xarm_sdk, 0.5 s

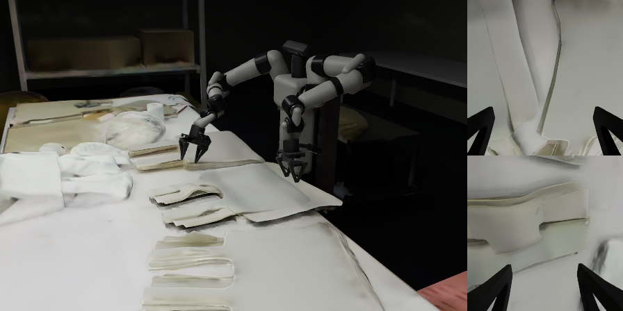R 477 35 160, 38 20 -90, 92 5 39, 59. L 202 385 180, 1 16 -99, 8 98 17, 89. Camera 937 1751 820, -33 -88 -34, -94 35 0
right.set_servo_cartesian([476.7, 34.9, 160.2, 156.5, -9.5, 97.3])
right.set_gripper_position(555)
left.set_servo_cartesian([201.8, 385.5, 180.1, 170.5, 0.1, 175.4])
left.set_gripper_position(838)

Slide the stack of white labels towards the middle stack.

right.set_servo_cartesian([483.0, 18.5, 160.9, 155.2, -10.6, 93.0])
right.set_gripper_position(568)
left.set_servo_cartesian([202.9, 391.4, 184.2, 170.3, 0.3, 175.9])
left.set_gripper_position(850)
